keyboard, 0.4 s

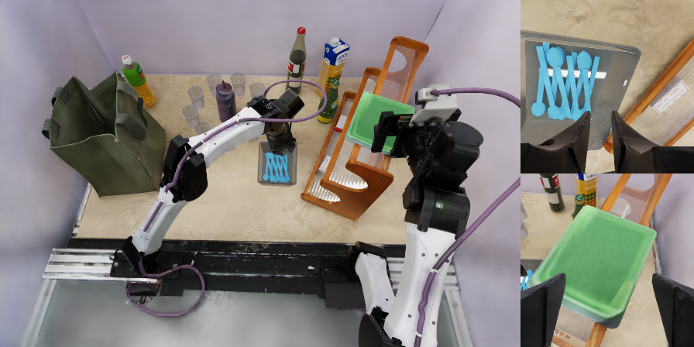R 311 522 391, 5 24 97, 100 -9 -3, 90. L 82 798 504, 22 92 31, 93 -29 21, 22. Camera 890, 0 89 46, 100 0 0

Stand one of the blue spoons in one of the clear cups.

L> a3 f11 s2 j3 x1
